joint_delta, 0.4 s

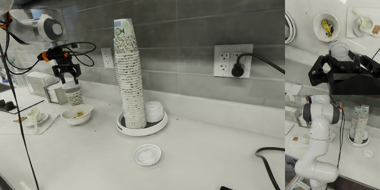R joints 17 33 17 -89 -11 121 7, 595 361 168, -1 0 -100, -52 85 1, 73. Camera 215 -515 423, 67 64 -39, 65 -75 -11

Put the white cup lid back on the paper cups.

R501507497485496525502460
